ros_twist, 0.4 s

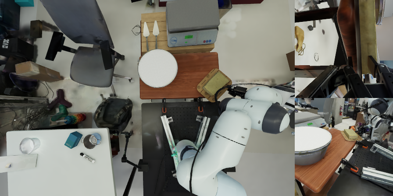R 438 -314 7, 48 86 -18, 15 12 98, 31. Camera 298 204 844, 8 8 -99, 0 -100 -8

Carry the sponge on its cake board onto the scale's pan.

twist: {linear: {x: 0.000, y: -0.001, z: -0.002}, angular: {x: -0.01, y: 0.01, z: 0.01}}
gripper: {position: 0.000}
